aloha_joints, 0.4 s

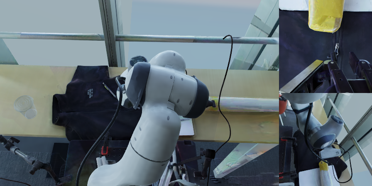R joints -30 37 26 -126 -40 157 -69, 538 -1 101, 2 -1 -100, -99 -12 -2, 29. Camera -124 -38 1263, 52 3 -85, 5 -100 0
[-0.518, 0.637, 0.447, -2.195, -0.695, 2.747, -1.196, 0.32]

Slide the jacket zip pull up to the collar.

[-0.517, 0.666, 0.456, -2.166, -0.681, 2.720, -1.211, 0.32]
